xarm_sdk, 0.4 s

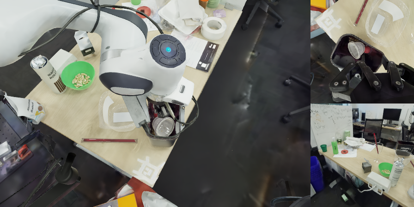R 563 -425 230, 8 18 -98, 37 91 19, 50. Camera 331 -630 845, 34 30 -89, 67 -75 1
arm.set_servo_cartesian([563.0, -425.1, 230.4, 168.8, 0.2, 157.7])
arm.set_gripper_position(470)

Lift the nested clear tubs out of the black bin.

arm.set_servo_cartesian([579.9, -443.9, 207.4, 168.2, -0.7, 158.5])
arm.set_gripper_position(471)
